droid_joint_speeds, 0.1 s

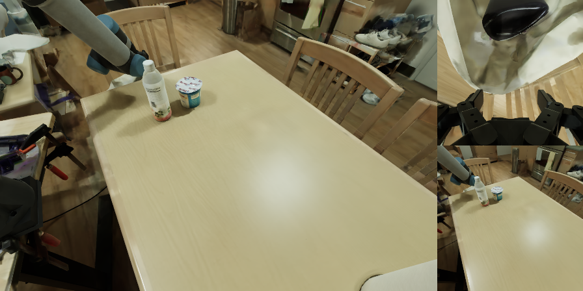R joints -143 -37 95 -182 -78 163, 496 609 -16, 31 50 -81, -85 53 0, 75. Camera 355 -431 530, 31 55 -78, 87 -50 0

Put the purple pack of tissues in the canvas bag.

[0.04, -0.23, -0.14, 0.66, -0.10, -0.02, 0.12]
